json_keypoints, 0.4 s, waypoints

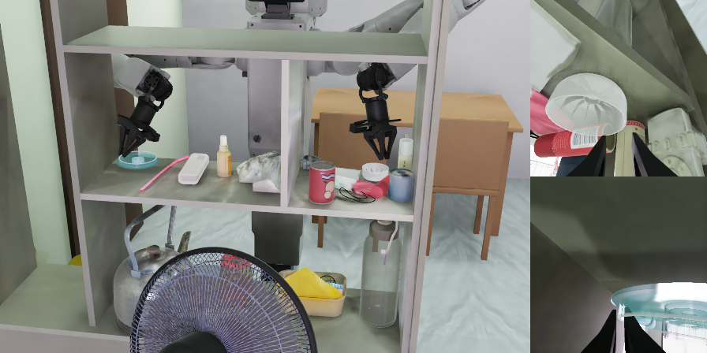R 540 -365 448, 54 -34 -76, 32 93 -19, 6. L 481 340 458, 35 21 -91, -64 76 -7, 21. Camera 2165 284 1066, -92 -14 -37, -16 99 0
{"right": {"points": [475.0, -323.6, 540.1, 536.2, -377.2, 450.8, 544.7, -352.8, 445.9]}, "left": {"points": [439.1, 315.0, 568.2, 468.0, 355.2, 457.0, 494.1, 324.3, 460.0]}}

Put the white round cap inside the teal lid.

{"right": {"points": [481.6, -323.2, 522.3, 542.1, -374.8, 431.9, 548.9, -356.4, 428.1]}, "left": {"points": [441.3, 319.8, 537.5, 469.1, 360.4, 426.3, 494.8, 330.6, 428.8]}}
